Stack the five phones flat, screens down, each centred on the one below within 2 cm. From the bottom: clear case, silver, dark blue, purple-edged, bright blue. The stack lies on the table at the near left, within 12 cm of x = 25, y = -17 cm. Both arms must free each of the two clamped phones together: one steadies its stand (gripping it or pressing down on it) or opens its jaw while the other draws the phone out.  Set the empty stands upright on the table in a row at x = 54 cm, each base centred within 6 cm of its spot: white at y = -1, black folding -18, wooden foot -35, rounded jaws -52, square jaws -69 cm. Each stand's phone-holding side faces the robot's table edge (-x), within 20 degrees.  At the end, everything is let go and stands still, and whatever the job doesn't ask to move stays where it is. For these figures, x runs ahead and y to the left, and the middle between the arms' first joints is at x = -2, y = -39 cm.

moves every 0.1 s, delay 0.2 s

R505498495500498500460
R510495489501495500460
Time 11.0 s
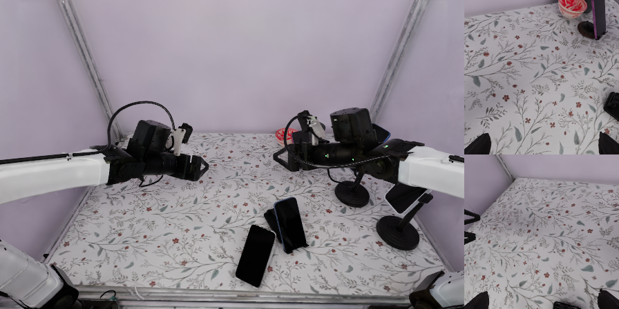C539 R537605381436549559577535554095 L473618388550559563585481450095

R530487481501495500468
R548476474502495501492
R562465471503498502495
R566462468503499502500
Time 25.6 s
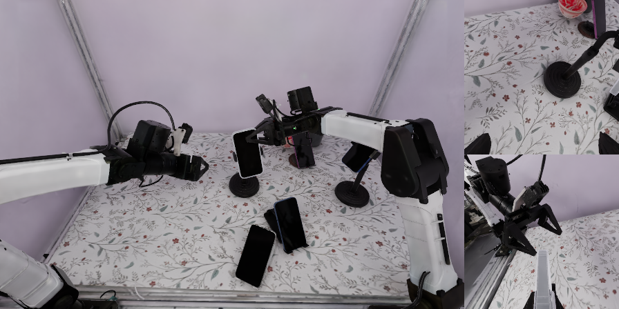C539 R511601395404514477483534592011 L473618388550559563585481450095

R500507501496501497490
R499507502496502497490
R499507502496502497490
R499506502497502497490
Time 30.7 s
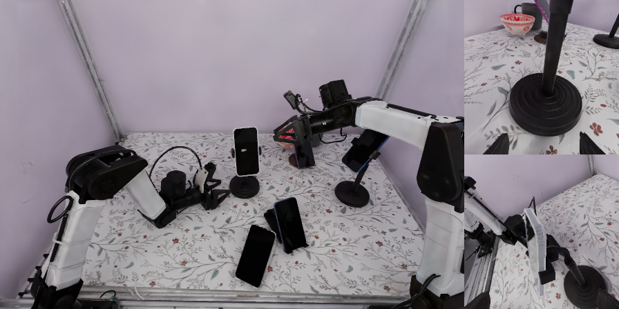C539 R532599399406533508521539589093 L495655399584518552554491416063

R495498508508544487500 L515480500510504494500
R498506509505544487500 L509483499508503496500
R502507508505544487500 L507486500506503497500
R504505506506544488500 L506488500506503497500
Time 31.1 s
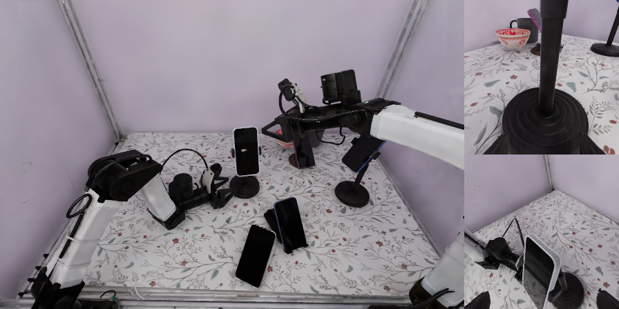C539 R525590395419541542553521582093 L500655401586509551551495414063

R505505504507543488500 L507489500505503498500
R506507501508543489500 L506490500505502498500
R506509499508544489500 L504495499503502499500
R502514497507541488500 L502499498
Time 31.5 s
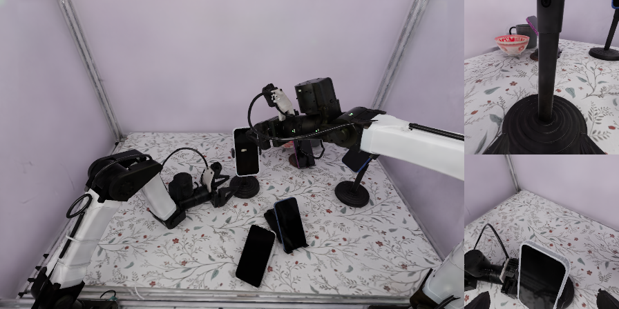C539 R518591392440545566577510563093 L501652402586506550550497414063

R497521497506538487500 L501501498
R500524499504531487500 L500502499
R506524500503526488500
R515516504502519491500
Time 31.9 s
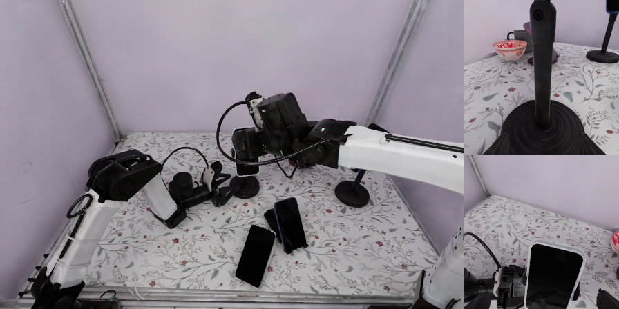C539 R510593387464545582591499541093 L502651402587504549549499413063

R518507507503515494500
R518503507502511496500
R514503507502509497500
R512503506502508497500
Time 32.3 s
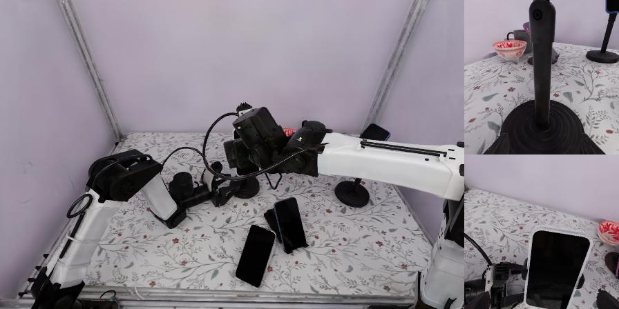C539 R509598385477546586595492530093 L502651401587504549549499413063

R511503506502507497500
R510503505501506497500
R507504504501504497500
R505503503500503498500
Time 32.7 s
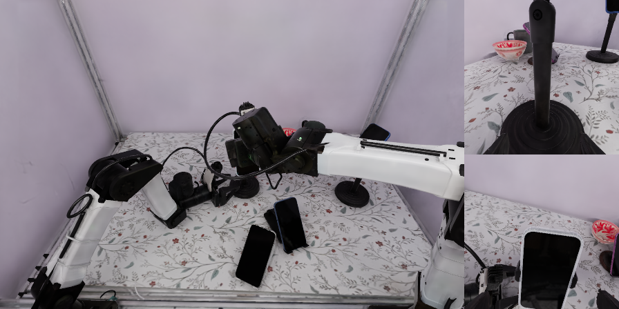C539 R511597386481545587596491526093 L502651401587504549549499413063

R503502502
R502501501
hold
hold
